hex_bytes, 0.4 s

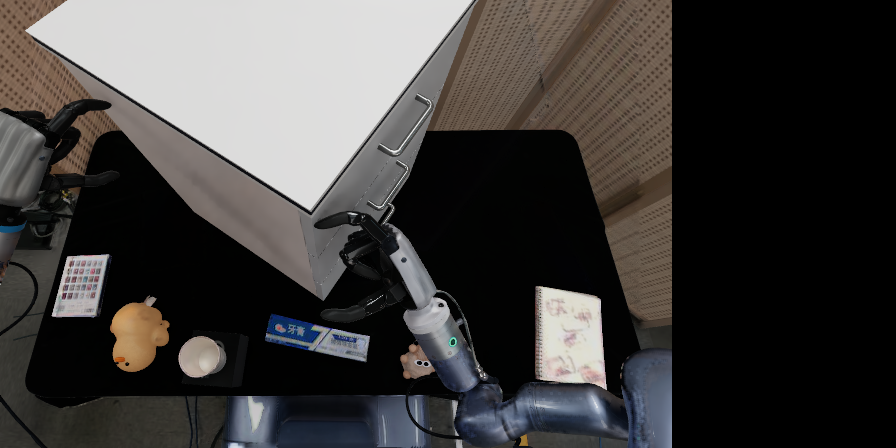R -8 401 104, -84 -43 -32, -8 -49 87, 93, tips -12 80 135, -17 157 142, -21 85 84, -35 80 71, -51 87 61. L -320 431 297, 63 56 54, 21 -79 57, 90, tips -18 82 134, -12 158 137, 6 84 83, 22 84 71, 39 90 64. Camera 886, 0 93 38, 100 -1 0

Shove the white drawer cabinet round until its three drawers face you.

7DA7FE83E7FB7F98060258008008008008008008008008008008008008008008008378117F88138167E3000800800800800800800800800800800800800800800800
